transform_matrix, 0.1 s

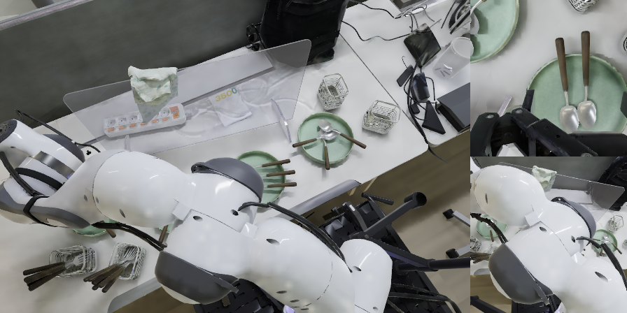R 518 450 179, -21 -4 -98, -26 97 1, 89. Camera 138 173 1039, 34 -17 -92, -45 -89 0
matrix: -0.944 -0.255 -0.210 0.518 -0.252 0.967 -0.044 0.450 0.214 0.011 -0.977 0.179; gripper: 0.089

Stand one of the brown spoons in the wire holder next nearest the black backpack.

matrix: -0.921 -0.364 -0.137 0.525 -0.360 0.931 -0.056 0.447 0.148 -0.003 -0.989 0.171
